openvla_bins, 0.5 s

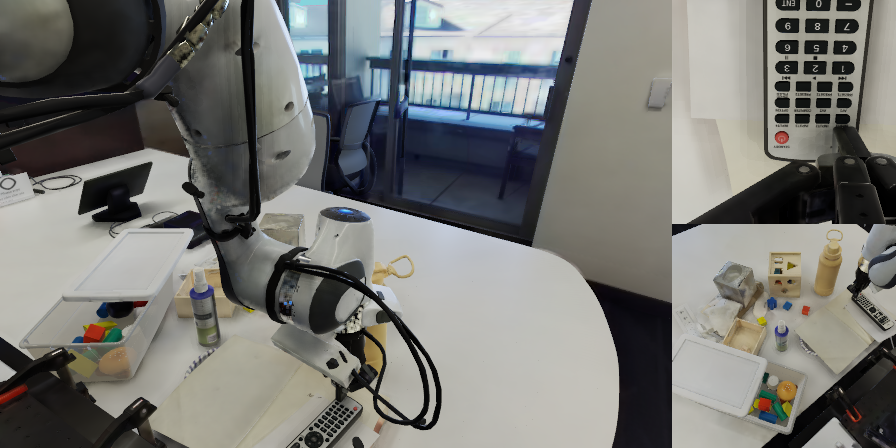R 9 293 706, -1 90 44, -80 -27 54, 0. Camera 648, -1 -90 -44

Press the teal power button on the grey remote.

110 93 133 131 154 138 1
